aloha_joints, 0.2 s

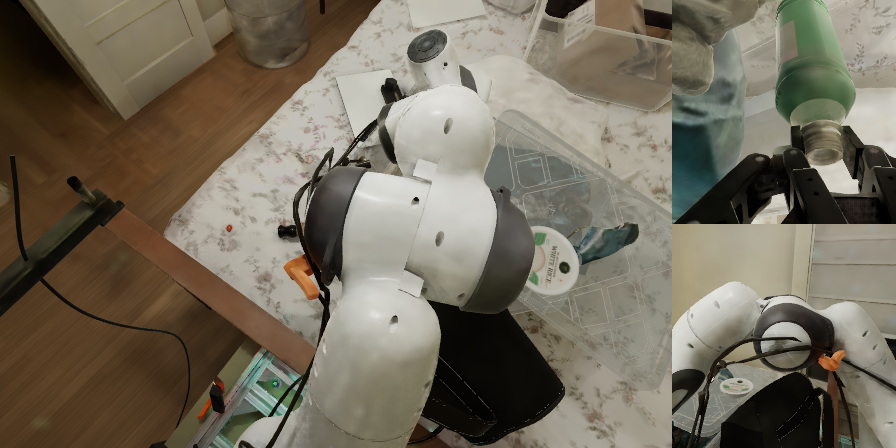R joints 17 37 -3 -93 -35 145 75, 759 146 214, 41 -26 -87, 53 85 -1, 32. Camera 84 53 965, 35 24 -91, 57 -82 0
[0.303, 0.654, -0.057, -1.619, -0.616, 2.538, 1.301, 0.36]

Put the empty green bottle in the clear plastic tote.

[0.320, 0.695, -0.085, -1.632, -0.648, 2.607, 1.356, 0.36]
